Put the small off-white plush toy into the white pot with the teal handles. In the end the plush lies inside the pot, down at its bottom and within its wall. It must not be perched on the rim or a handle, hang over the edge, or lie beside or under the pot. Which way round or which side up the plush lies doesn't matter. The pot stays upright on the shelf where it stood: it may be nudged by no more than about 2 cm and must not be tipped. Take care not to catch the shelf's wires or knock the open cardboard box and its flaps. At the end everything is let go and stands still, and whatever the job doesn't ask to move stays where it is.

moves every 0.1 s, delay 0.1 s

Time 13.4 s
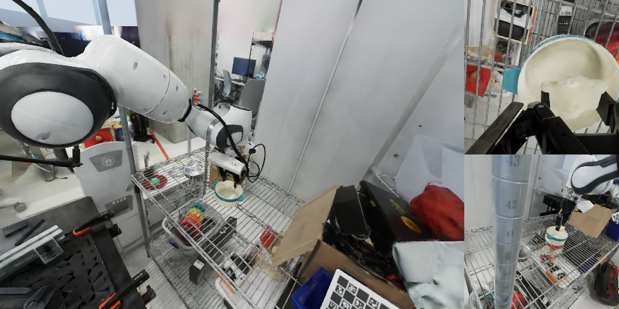C530 R515628401500600501411500546050e435522319

R497500504
R498501503
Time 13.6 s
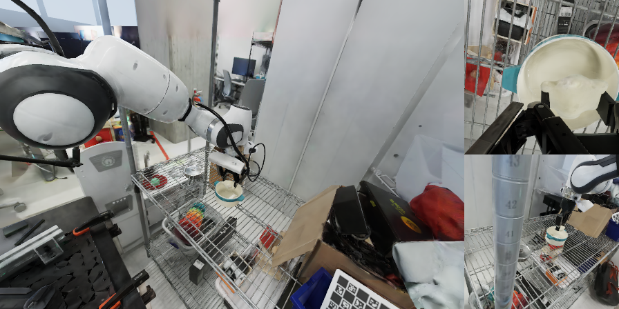C530 R514628401500600500411500545050e435523319

hold
hold
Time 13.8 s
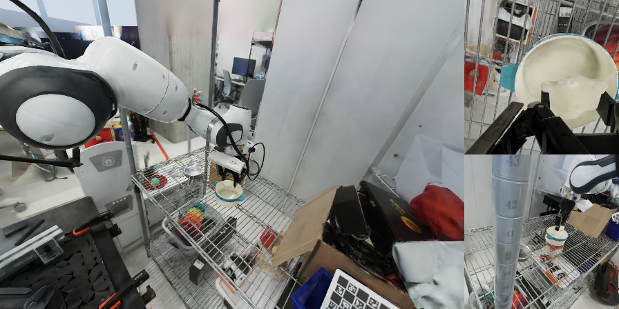C530 R514628402500600500410500544050e435523319

hold
hold
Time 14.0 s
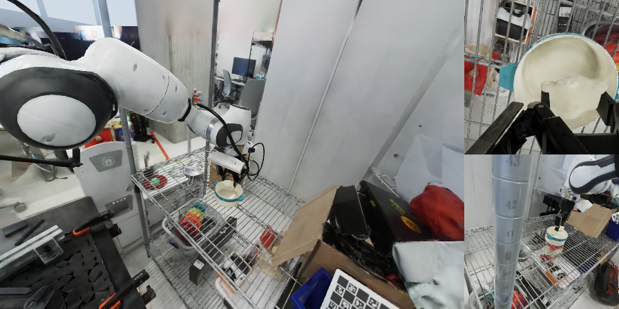C530 R514628402500600500410500545050e435524319

hold
hold
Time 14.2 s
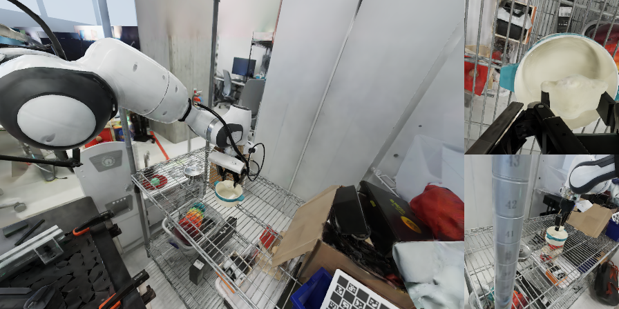C530 R514628402500600500411500545050e435524319

hold
R501510500
R503521501
R503531501
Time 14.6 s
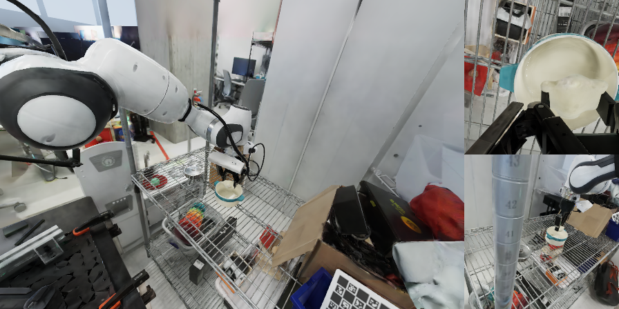C530 R514629402500600500411500545050e435525320

R503537502
R504533503
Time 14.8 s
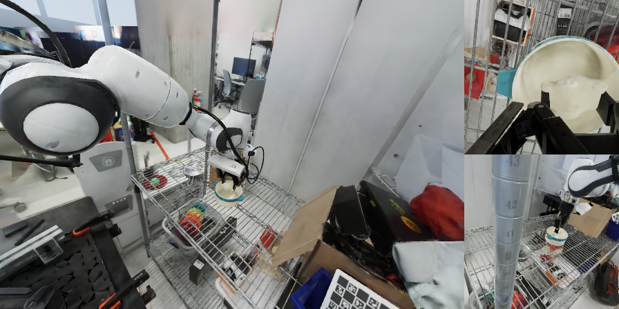C530 R514634401498600499411499545050e435528320

R505527504
R506517506
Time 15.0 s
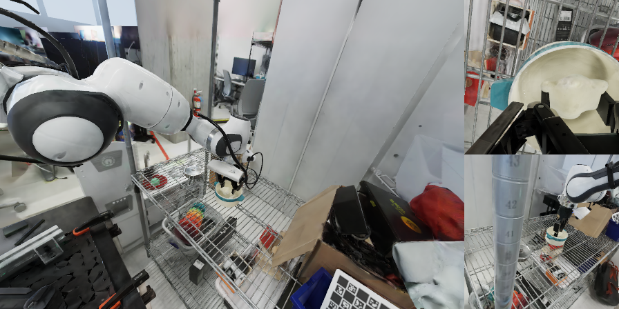C530 R513638401498600499411499545050e436531320

R506509506
R506504506501500497514
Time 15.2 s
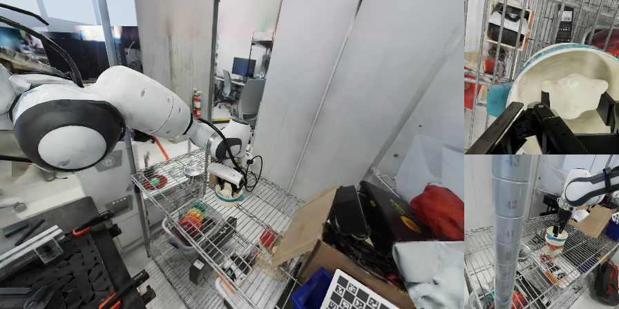C530 R513641401498600499411498545050e436533320

R505501505501500497513
R504501504501500498513
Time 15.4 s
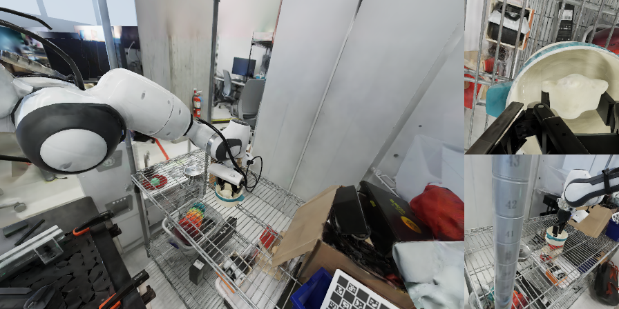C530 R514641401498600499411499545055e436534321

R504501504501500498508
R504502503
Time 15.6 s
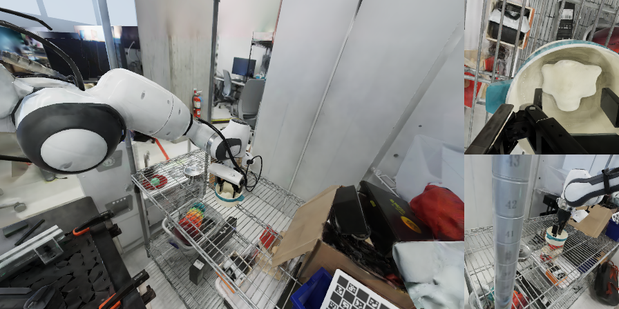C530 R514641401498600499411499545064e436534321

R504502502
R502502501
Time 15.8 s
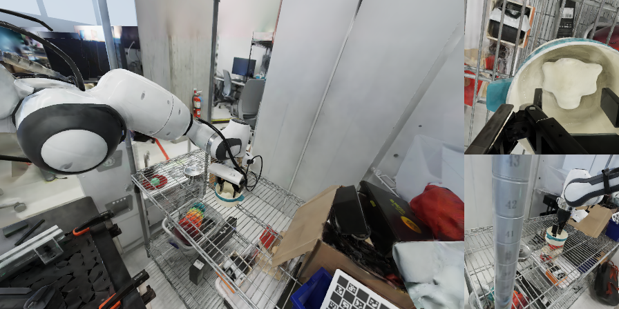C530 R514641402499600500411499545064e436535321

R501501501
hold
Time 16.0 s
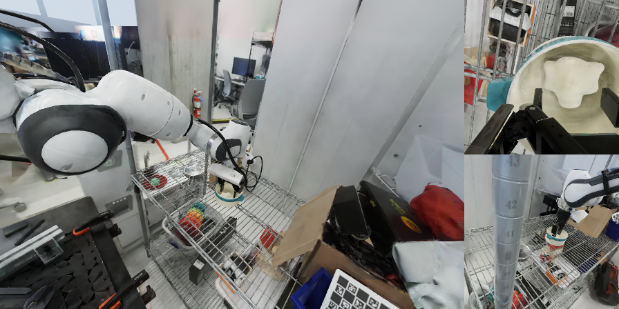C530 R515642402500600500411500545064e436535321

hold
hold
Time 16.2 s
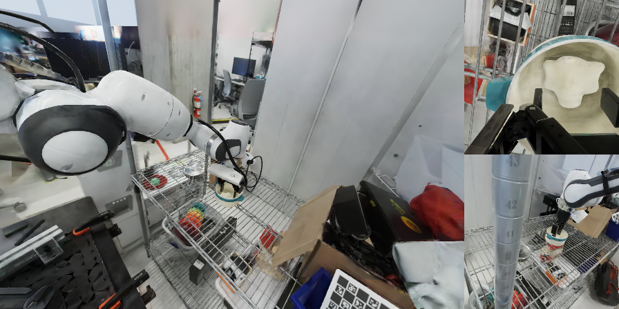C530 R515642402500600500410500545064e436535321

R501488499
R501477499
R500456498
R498438497
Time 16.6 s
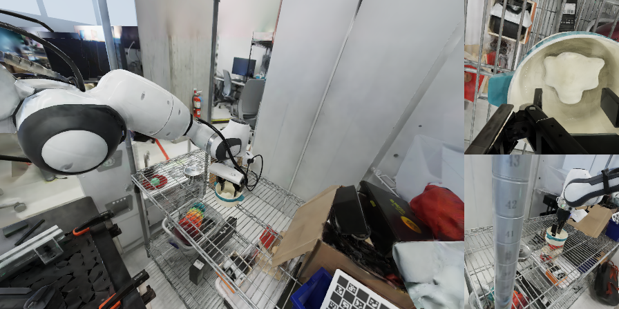C530 R516639404501600501411500545064e435533321

R495423494498500501524
R491415490497500503524
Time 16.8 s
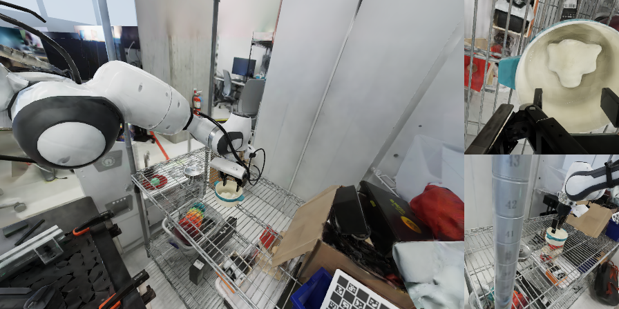C530 R518632405502600502410501545065e435531321

R488437488497500503522
R486462487497500503514
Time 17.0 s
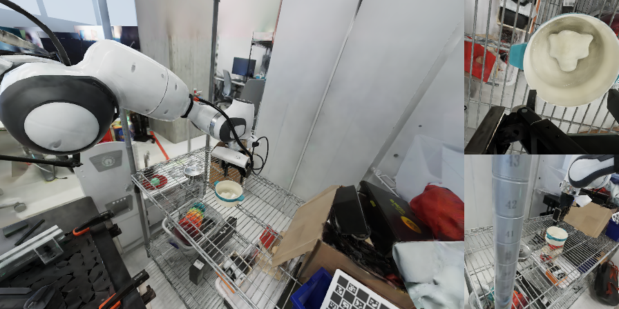C530 R519617405503600502410502544083e434523320

R485487487497500504505
R486501488497501504500
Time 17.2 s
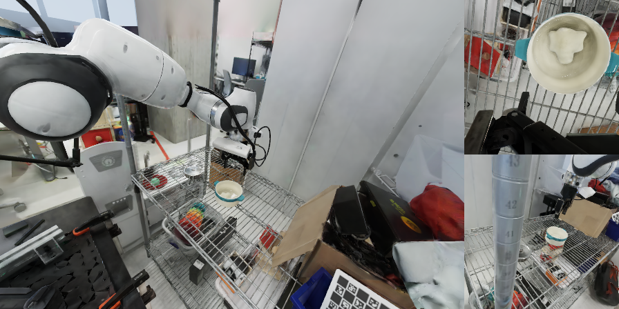C530 R518613405503600502410502544088e434520319

R487504489498501504500
R489501491498501503500
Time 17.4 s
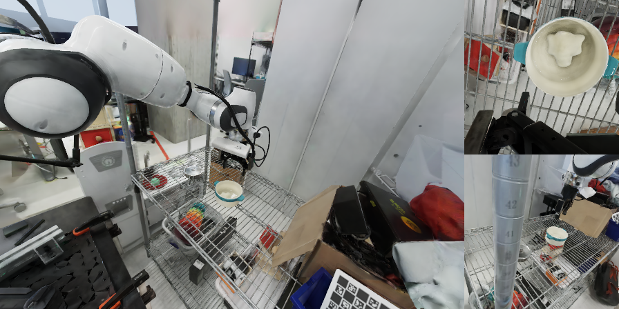C530 R517614404502600501410502544088e434519319

R492497492
R494494495
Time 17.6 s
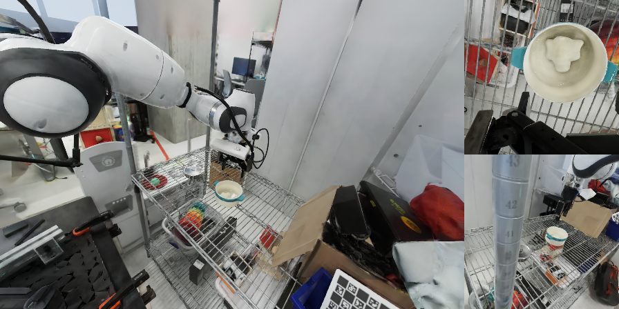C530 R516615403501600500410501544088e434519319

R496494496
R497496498
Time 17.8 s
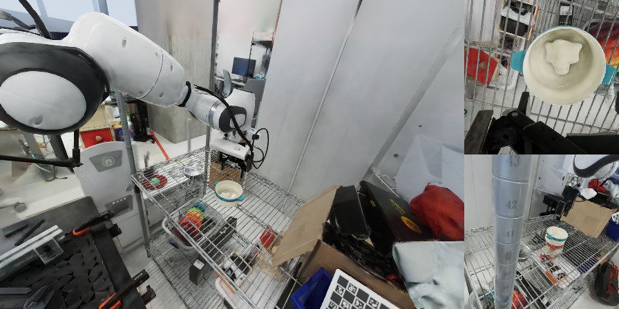C530 R515614402501600500410501545088e433517318

R498499500
R499501501
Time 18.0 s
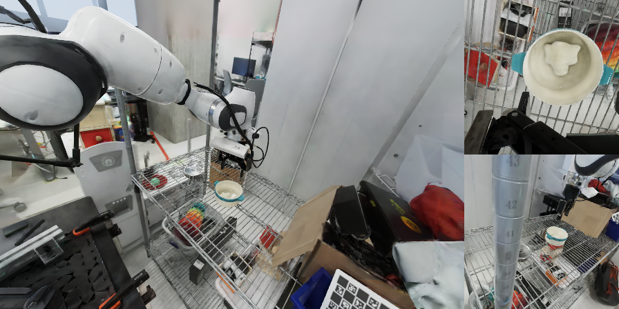C530 R515613402500600500411500545088e433516318

R500503502
R501502502
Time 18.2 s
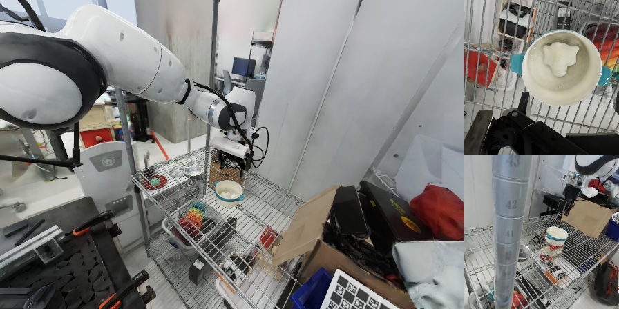C530 R514613402500600500411500545088e433516318

R502502502
R502501502
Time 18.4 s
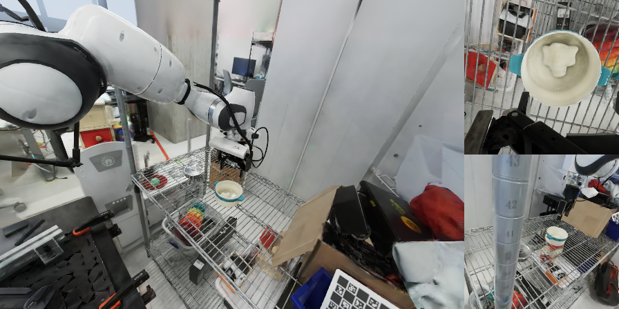C530 R514613402500600500411500545088e433516318

R502501502
R502501502
R502501502
R502501502
R502501502
R502501502
R502501502
R502501502
R502501501
R501501501
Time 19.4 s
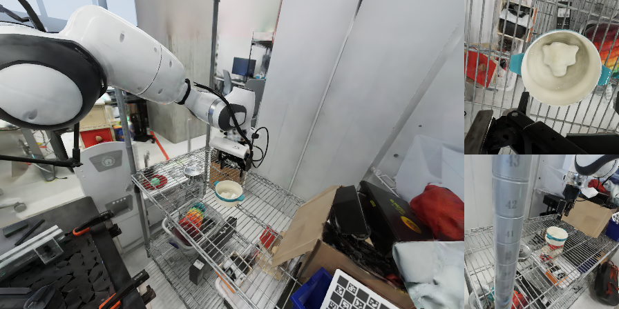C530 R515613402500600500411500545088e433516318

hold
hold
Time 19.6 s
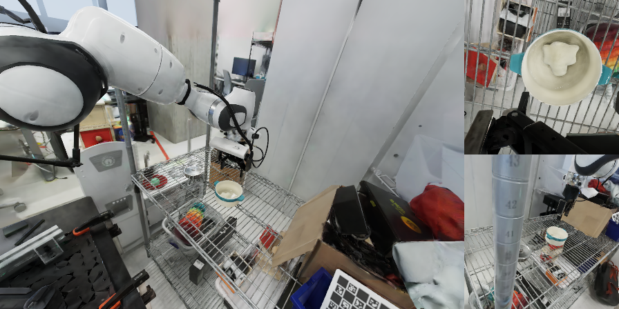C530 R515613402500600500411500545088e433516318

hold
hold
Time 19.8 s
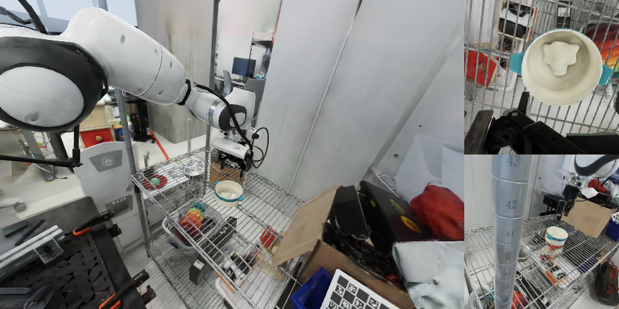C530 R515613402500600500411500545088e433517318

hold
hold
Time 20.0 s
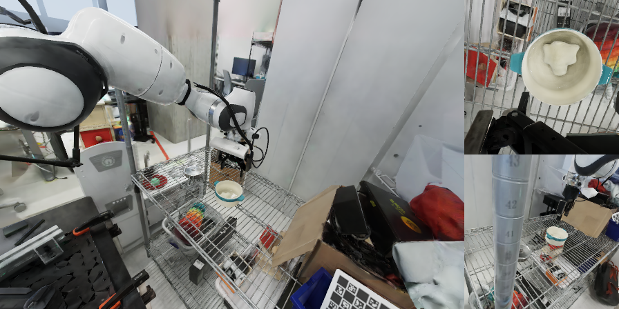C530 R515613402500600500411500545088e433517318

hold
hold
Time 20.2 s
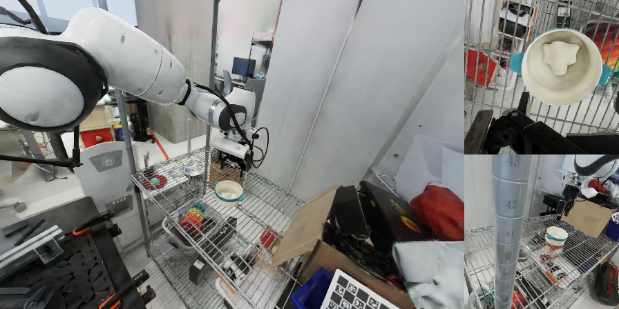C530 R515613402500600500411500545088e433517318

hold
hold
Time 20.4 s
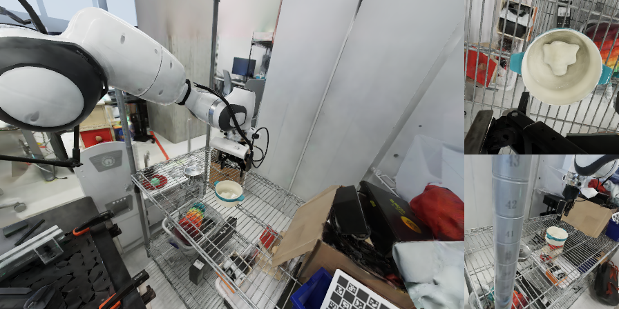C530 R515613402500600500411500545088e433517318

hold
hold
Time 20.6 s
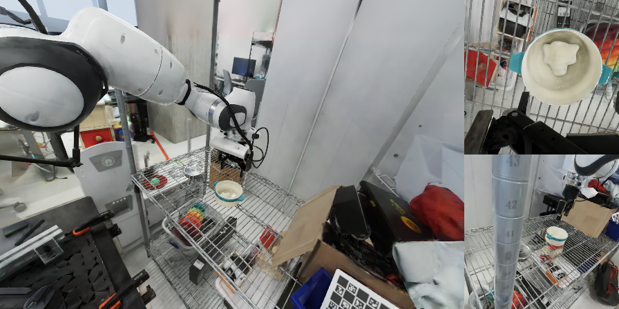C530 R515613402500600500411500545088e433517318

hold
hold
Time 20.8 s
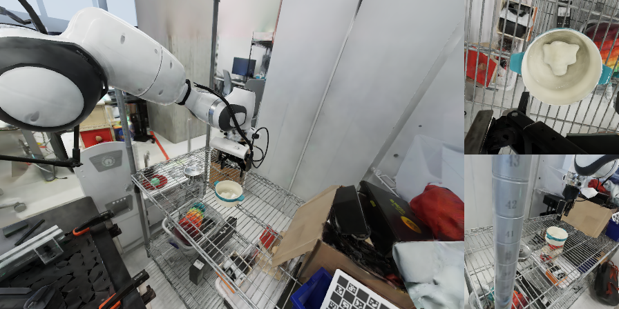C530 R515613402500600500411500545088e433517318

done
